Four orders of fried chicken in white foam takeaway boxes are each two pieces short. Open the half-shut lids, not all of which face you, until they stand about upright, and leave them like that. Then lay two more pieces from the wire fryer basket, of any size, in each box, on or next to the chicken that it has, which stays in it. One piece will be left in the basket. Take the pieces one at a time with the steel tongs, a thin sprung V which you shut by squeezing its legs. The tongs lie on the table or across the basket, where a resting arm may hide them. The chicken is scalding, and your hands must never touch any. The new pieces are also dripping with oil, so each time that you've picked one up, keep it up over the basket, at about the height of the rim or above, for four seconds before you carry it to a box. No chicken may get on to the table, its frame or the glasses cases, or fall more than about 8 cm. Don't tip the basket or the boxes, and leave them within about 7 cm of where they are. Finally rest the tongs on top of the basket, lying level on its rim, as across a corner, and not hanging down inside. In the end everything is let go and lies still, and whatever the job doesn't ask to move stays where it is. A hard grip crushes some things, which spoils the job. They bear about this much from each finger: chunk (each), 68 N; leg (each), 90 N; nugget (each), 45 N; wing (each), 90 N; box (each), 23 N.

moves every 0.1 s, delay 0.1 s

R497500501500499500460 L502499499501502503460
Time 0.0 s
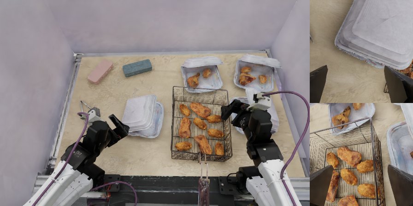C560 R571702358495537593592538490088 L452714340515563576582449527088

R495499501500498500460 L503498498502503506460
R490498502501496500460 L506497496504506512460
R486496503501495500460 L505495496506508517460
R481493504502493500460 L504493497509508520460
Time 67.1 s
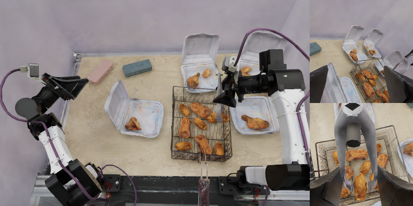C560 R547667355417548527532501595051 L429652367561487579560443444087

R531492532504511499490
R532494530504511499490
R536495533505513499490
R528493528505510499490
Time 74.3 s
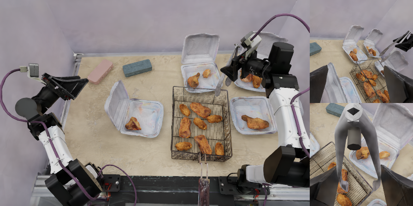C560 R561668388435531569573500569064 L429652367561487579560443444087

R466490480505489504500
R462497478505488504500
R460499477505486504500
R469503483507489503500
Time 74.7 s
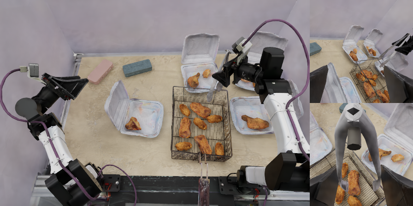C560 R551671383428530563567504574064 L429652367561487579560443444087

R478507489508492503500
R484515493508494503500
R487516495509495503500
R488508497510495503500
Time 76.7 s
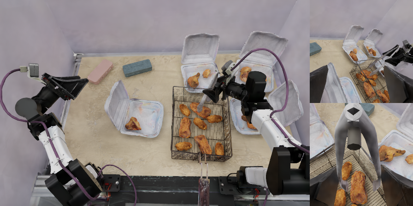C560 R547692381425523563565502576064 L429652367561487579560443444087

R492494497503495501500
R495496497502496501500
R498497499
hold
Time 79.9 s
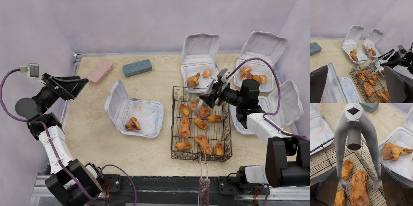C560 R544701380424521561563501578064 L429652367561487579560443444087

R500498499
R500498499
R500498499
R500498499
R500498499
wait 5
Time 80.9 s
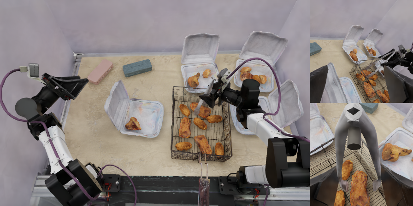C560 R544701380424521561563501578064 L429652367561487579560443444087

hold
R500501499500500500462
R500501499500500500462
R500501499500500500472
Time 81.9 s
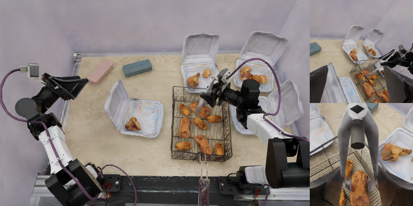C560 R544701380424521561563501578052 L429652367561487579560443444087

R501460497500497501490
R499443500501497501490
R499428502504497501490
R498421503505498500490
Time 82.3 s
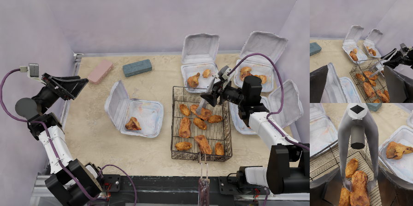C560 R544693379423524559562506578052 L429652367561487579560443444087

R497423501505498500490
R497435499503498499490
R496446497
R497458497
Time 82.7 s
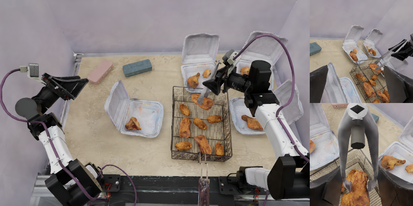C560 R544674380423522559562504579052 L429652367561487579560443444087

R497465498
R497473499503499499490
R497478501504499499490
R498480502505499499490
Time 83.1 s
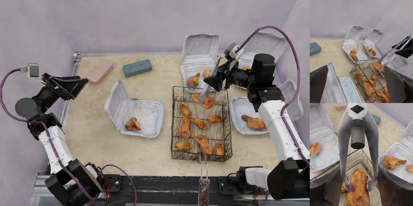C560 R543670378422525558561507579052 L429652367561487579560443444087

R499480504506499499490
R499478504507499499490
R499477505508499499490
R499479505508500500490
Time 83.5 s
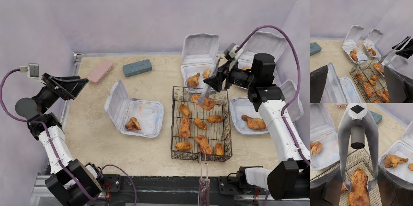C560 R543669378422525558561507579052 L429652367561487579560443444087

R499488504505500500490
R499496503
R499498502
R500498503
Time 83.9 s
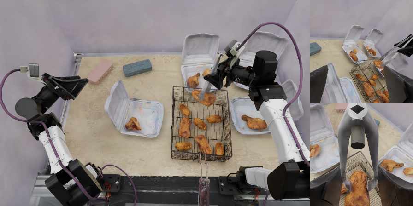C560 R543666379422523559561504579052 L429652367561487579560443444087

R500498503
R500498502
R500499502
hold
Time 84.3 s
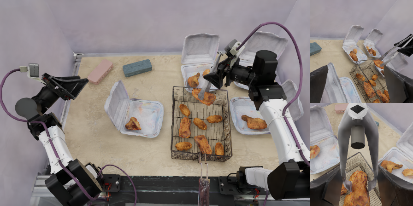C560 R543665379422522559561502579052 L429652367561487579560443444087

hold
hold
hold
hold
hold
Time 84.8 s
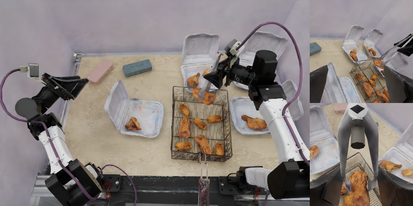C560 R543665379422522559561502579052 L429652367561487579560443444087

hold
hold
hold
hold
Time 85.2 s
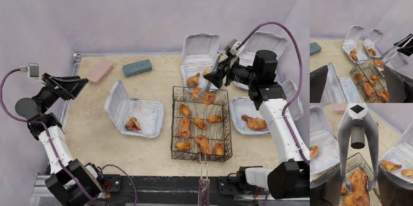C560 R543665379422522559561502579052 L429652367561487579560443444087

hold
hold
hold
hold
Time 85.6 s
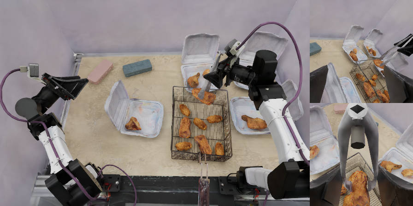C560 R543665379422522559561502579052 L429652367561487579560443444087

hold
hold
hold
hold
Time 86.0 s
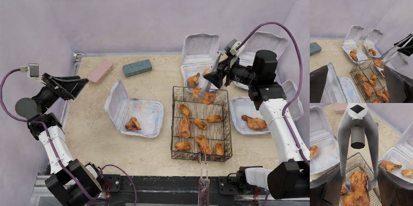C560 R543665379422522559561502579052 L429652367561487579560443444087

hold
hold
hold
hold
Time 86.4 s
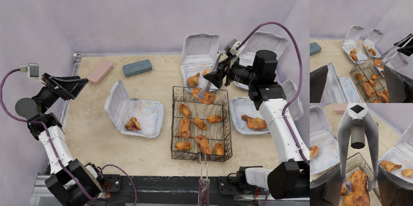C560 R543665379422522559561502579052 L429652367561487579560443444087

hold
hold
hold
hold
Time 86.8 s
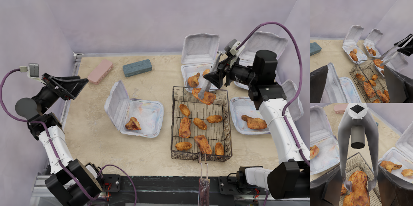C560 R543665379422522559561502579052 L429652367561487579560443444087

hold
hold
hold
hold
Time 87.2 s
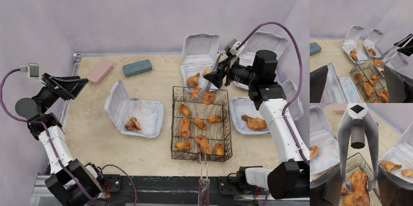C560 R543665379422522559561502579052 L429652367561487579560443444087

hold
hold
hold
hold
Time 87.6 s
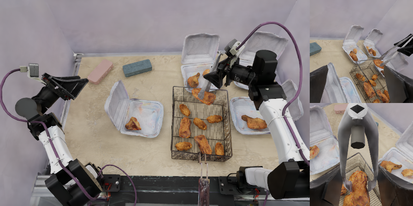C560 R543665379422522559561502579052 L429652367561487579560443444087

hold
hold
hold
hold
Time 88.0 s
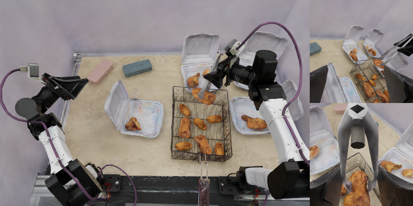C560 R543665379422522559561502579052 L429652367561487579560443444087

hold
hold
hold
hold
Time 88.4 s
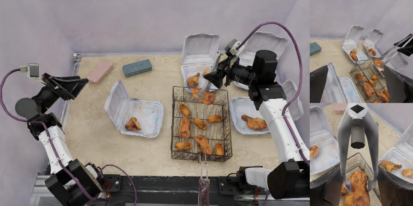C560 R543665379422522559561502579052 L429652367561487579560443444087

hold
R492498499500497500490
R484496499500495500490
R470494498500491501490
R461495498500488502490
R464498498499489502490
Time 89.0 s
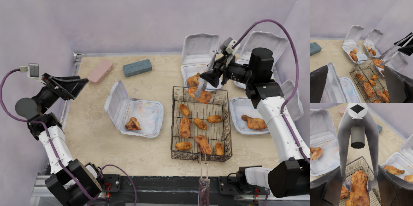C560 R537663379419521554556502583052 L429652367561487579560443444087

R463499500500489502490
R461496500501489502490
R456493500503487503490
R466493500503490503490
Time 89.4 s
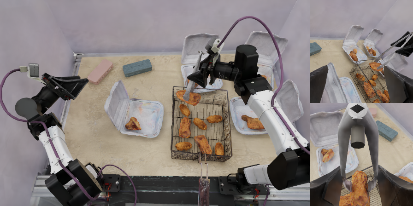C560 R522663378412521542544505590052 L429652367561487579560443444087

R467495500503490503490
R465496500503489503490
R457496499503486504490
R464496498503487503490
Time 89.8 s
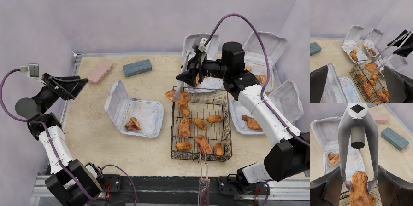C560 R513664378408520534536505593052 L429652367561487579560443444087

R464500496502487503490
R465502496503487503490
R458503496503485504490
R465503496503487504490
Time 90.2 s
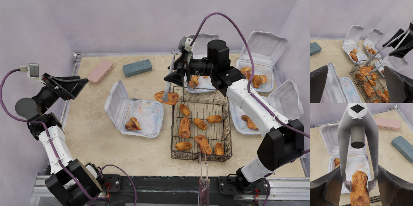C560 R501665378405518523525505597052 L429652367561487579560443444087

R466507495503486504490
R468510496503486504490
R463511496504485504490
R470509496503487504490
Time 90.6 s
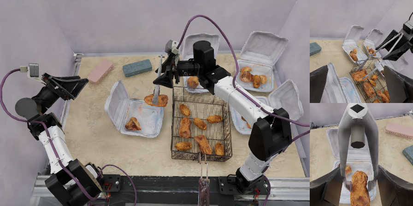C560 R490670378402517511512506599052 L429652367561487579560443444087

R471514494503487503490
R473516494503487504490
R474514496504487504490
R475521495504487504490
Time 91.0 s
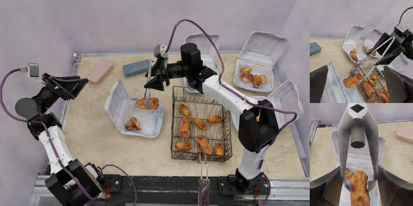C560 R480677377401515499500506600052 L429652367561487579560443444087

R478526494503487503490
R486532495504490503490
R492536496504493503490
R498535496505495503490
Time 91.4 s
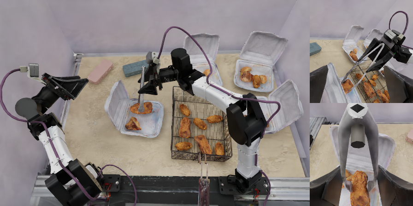C560 R474685377401514491492507599052 L429652367561487579560443444087

R502537495504497502490
R502535494502497501490
R502531495502497501490
R502522495501497501490
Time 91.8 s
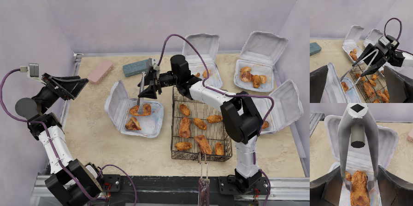C560 R473694377401512490491505599052 L429652367561487579560443444087

R503515494
R504512494501498500514
R504511493500498499507
R504513493499498499506
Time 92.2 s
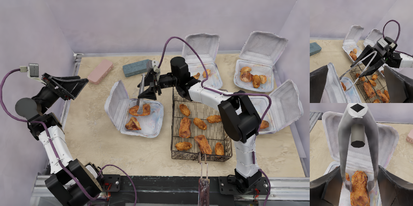C560 R473694377401510490490502599058 L429652367561487579560443444087

R505516493497498498495
R505516493497499497500
R504513495497499497500
R503507498
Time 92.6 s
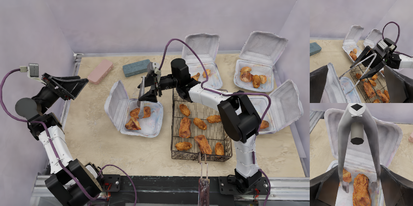C560 R473696376401510488488502599061 L429652367561487579560443444087

R502493500
R502482500
R501464500
R501446501
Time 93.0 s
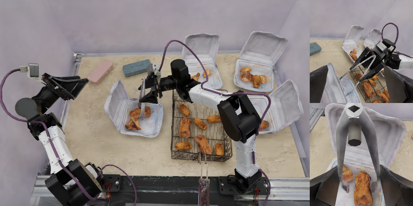C560 R474698375402513487488505599061 L429652367561487579560443444087

R507436501501504500500
R513434499502506500500
R528439498501512498500
R539444500500517496500
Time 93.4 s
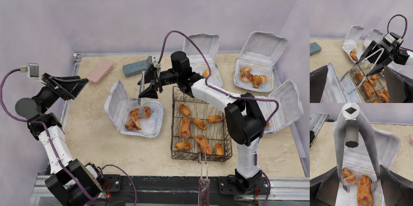C560 R475683373402513488489505599061 L429652367561487579560443444087

R548454504500521495500
R553466506499522494500
R552480505497522492500
R536495506496517493500
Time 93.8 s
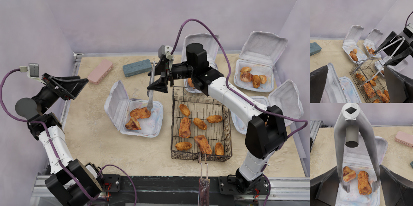C560 R487669373401515503504502600061 L429652367561487579560443444087

R536499505495517493500
R539499504496517493500
R548495504496520492500
R539491504498516494500
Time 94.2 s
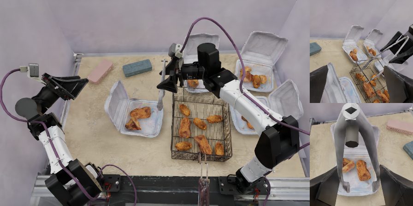C560 R498668373404521516517505598061 L429652367561487579560443444087

R540491503499516495500
R541497502498516494500
R548501502497519493500
R554501502497521492500
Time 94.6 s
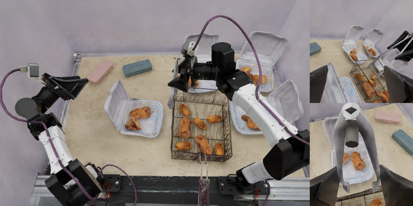C560 R511664372408526531533505594061 L429652367561487579560443444087

R555501500498521492500
R546503500498518493500
R543511500497517493500
R541517499496517493500
